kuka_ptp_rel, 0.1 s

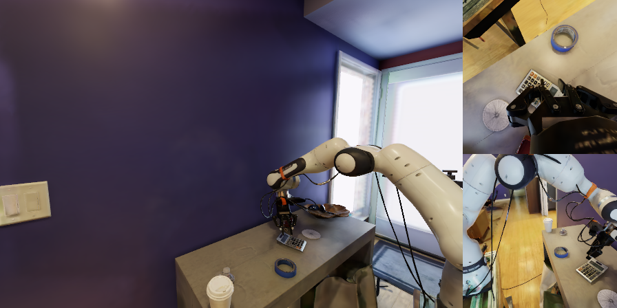R joints -16 45 -1 -80 10 100 24, 590 -142 80, -37 28 -89, 69 72 -6, 41. Camera 135 740 636, 70 -71 -13, -71 -70 -1

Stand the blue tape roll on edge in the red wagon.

PTP_REL {A1 0.20, A2 0.03, A3 0.31, A4 -0.31, A5 -0.01, A6 -0.50, A7 -0.29}
GRIP(41.7)
